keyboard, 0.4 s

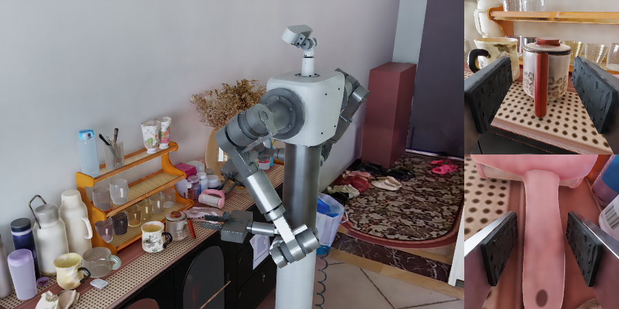R -48 917 1959, -59 56 -58, -78 -20 60, 39. L -105 849 1549, -96 1 27, 27 -4 96, 48. Camera 944, 0 34 94, 100 0 0

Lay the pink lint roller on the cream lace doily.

R> d18 r27 s13 e4 x27
